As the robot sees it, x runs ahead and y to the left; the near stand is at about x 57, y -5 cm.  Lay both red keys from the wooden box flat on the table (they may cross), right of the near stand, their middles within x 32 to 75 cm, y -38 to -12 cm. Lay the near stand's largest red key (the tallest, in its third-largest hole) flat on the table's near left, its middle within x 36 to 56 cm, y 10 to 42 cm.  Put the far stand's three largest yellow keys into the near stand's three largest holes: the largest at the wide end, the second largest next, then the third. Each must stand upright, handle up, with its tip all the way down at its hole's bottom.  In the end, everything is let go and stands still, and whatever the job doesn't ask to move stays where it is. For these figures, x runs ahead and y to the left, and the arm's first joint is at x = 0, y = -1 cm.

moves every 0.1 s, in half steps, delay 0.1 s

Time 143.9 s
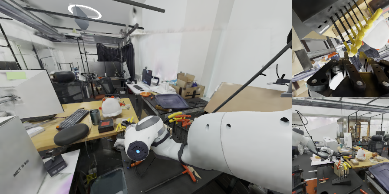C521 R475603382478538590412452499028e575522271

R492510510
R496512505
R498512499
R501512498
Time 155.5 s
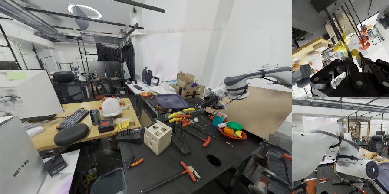C521 R591583399414544474505457410015e712501330

R487528451486494510490
R489530452487494506490
R488530454487494506490
R489528456488496504490e487488514
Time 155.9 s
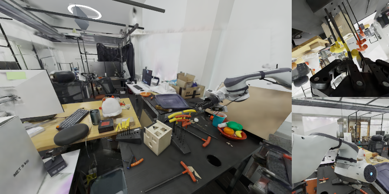C521 R590584396413541473508457410015e712502330

R489524463488496504490e487488514
R493524466489496502490
R495524471489496501490
R497522472487498500490
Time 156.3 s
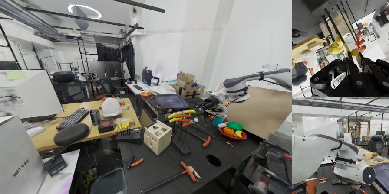C521 R589584394412539472510457410015e712502331

R497522472487498500490
R498520476490498499490
R498512482494498500490
R499502491
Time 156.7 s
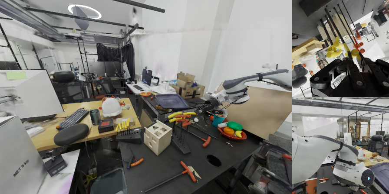C521 R589587391413538470510454412015e711501332

R501498496
hold
hold
hold
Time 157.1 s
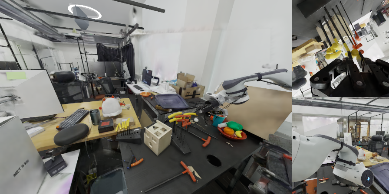C521 R589587391413538469511453413015e710500332

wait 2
R473502491
R448504485499498502490
R425508479
R415512482501498503490
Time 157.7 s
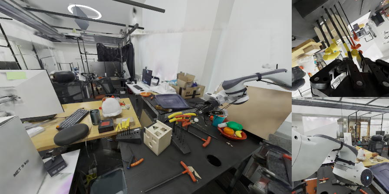C521 R587587388413538467512452413015e709500333

R425512490e462506531
R436512495e465506528
R449514500
R461514502
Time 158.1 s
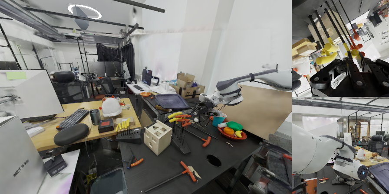C521 R576588385414536465515452413015e704501337

R470512502
R473510504
R477508505e483496513
R481512506e483498513
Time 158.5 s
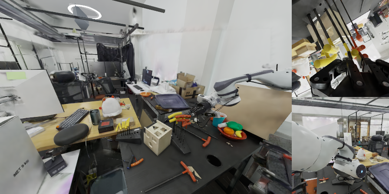C521 R572589384414537465515452413015e702501339

R484518505
R488524504
R489522507
R490518509
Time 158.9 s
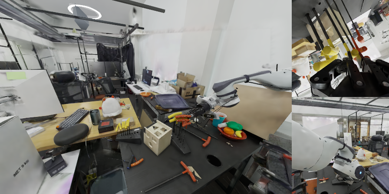C521 R571590383413536466515452413015e700501340

R492512512e484498509
R492508512e486498510
R492508512
R492508510
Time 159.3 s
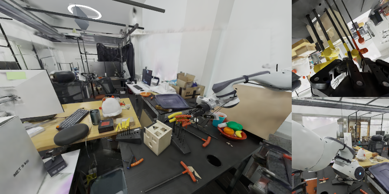C521 R570591383413536466514452413015e700501340

R493506508
R496504505
R499502504
hold
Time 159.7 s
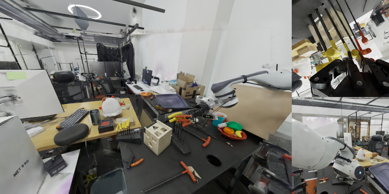C521 R569592384413537467513453413015e699501341

hold
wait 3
R499504497
R499508497
R499510497
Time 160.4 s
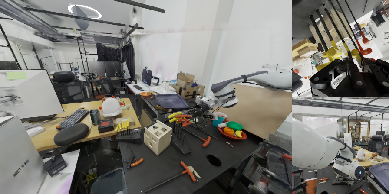C521 R570593385413537467513453413015e698500341

R497510497
R494512498e489500507
R494512500e487500508
R494512500
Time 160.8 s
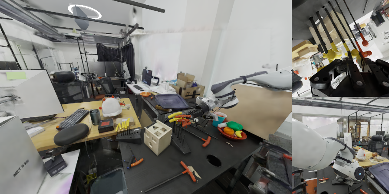C521 R570594384413537467513453413015e698501341

R496508501
R497504501
hold
hold
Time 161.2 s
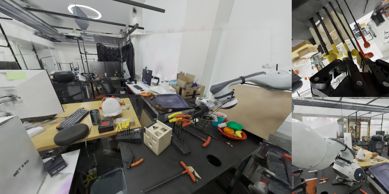C521 R569595384413537467513453413015e697501342

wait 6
R500502500
hold
R499504502
R497504501
R497506501
R497506501e489496507
R497504501e489496507
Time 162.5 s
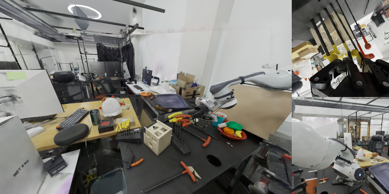C521 R569596384413537467513453413015e696501343

hold
hold
hold
hold
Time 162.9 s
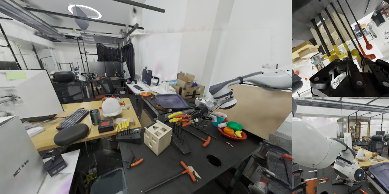C521 R569596385413537467513453413015e695500343

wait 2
R501502498
R501504498
R501506498
R500506500
R500506500
R500504500
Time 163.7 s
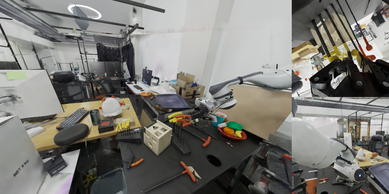C521 R569597384413537467513453413015e695500343

Re494498504
hold
hold
hold
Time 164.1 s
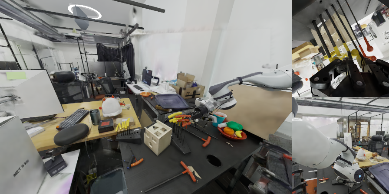C521 R569597385413537468513453413015e695500344

hold
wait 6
R501510498500498500490
R500518500
R500518500
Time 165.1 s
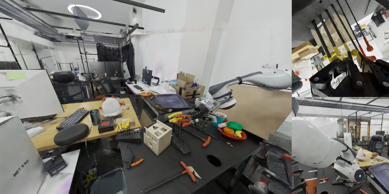C521 R569598384413537467513453413015e694499344

R499522502
R499524502
R499524502
R499526502
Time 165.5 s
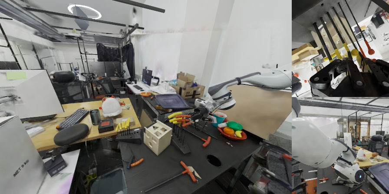C521 R569599384414538466514454413015e693500344

R497528503e487518506
R495530503e485520508
R495524503
R493516502
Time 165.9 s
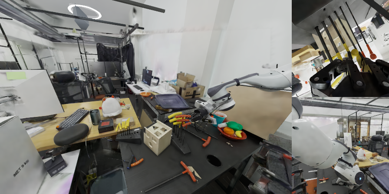C521 R570602384414538466514453413015e692500345

R493508502
R493506502
R495506503
R495506503
R494506500
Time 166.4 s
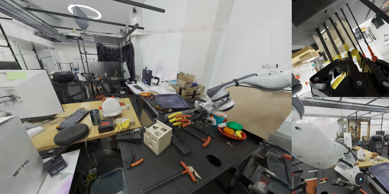C521 R570603384414538466514453413015e691500346

R494504500
R494502500
R496502501
R496502501
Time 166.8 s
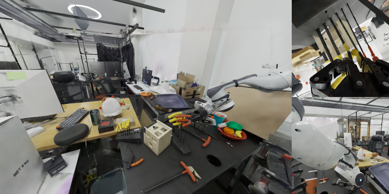C521 R570604385414538466514453413015e691501346

R496502501
R496502499
hold
hold
hold
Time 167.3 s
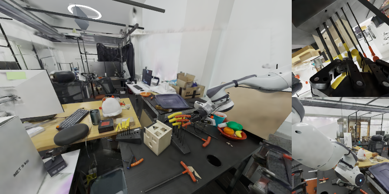C521 R569604385413537466514453413015e691502346

hold
hold
R503502499500500500514
R501502498500500500510
R501502498500500500510
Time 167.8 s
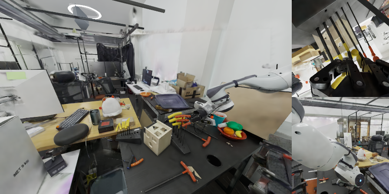C521 R569604385413536466514453413019e691502345

hold
R506498502
R509496505
R509494505
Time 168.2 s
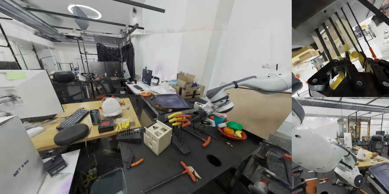C521 R568605384413536467514453413025e691504345

R508494503
R504494499
R503494499
R501494498
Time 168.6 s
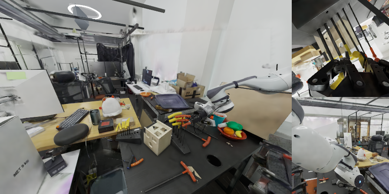C521 R569605385413536467513453413025e691504345

R501494498
R501494496
R499496496
R499498496
R499498496
